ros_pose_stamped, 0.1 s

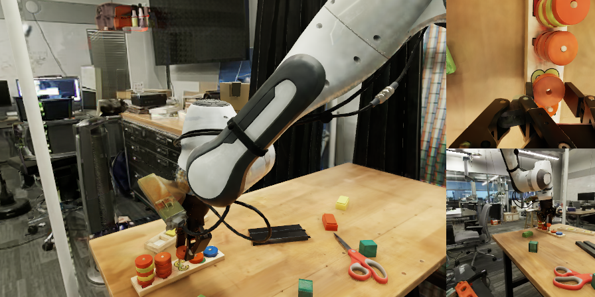R 613 110 62, 24 6 -97, 96 -16 23, 35. Camera 123 459 447, 70 -67 -25, -70 -71 -2
pose: {position: {x: 0.6134, y: 0.1104, z: 0.0622}, orientation: {x: 0.754, y: 0.646, z: 0.110, w: 0.056}}
gripper: {position: 0.0348}

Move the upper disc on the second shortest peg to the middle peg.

pose: {position: {x: 0.6190, y: 0.1108, z: 0.0590}, orientation: {x: 0.757, y: 0.641, z: 0.109, w: 0.063}}
gripper: {position: 0.0000}
